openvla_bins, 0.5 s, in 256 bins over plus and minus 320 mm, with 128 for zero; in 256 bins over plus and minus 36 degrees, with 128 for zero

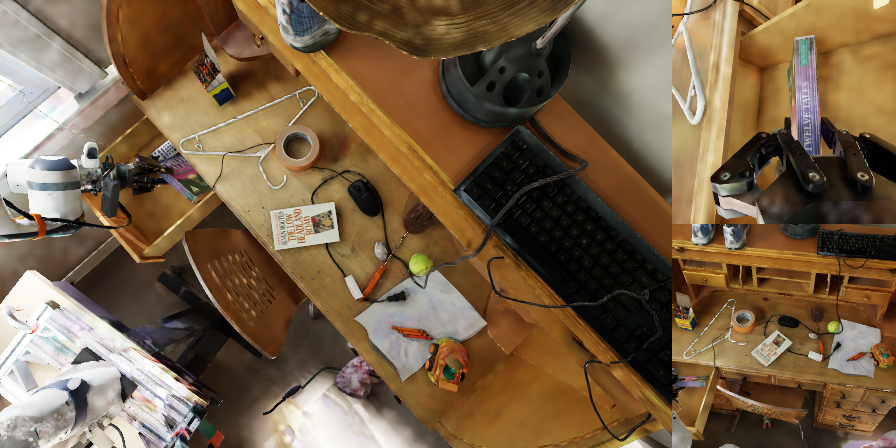R -509 -145 1013, 74 -10 66, -48 62 63, 37. Camera 1091, 0 -8 -100

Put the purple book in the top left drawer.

122 136 138 127 129 127 226
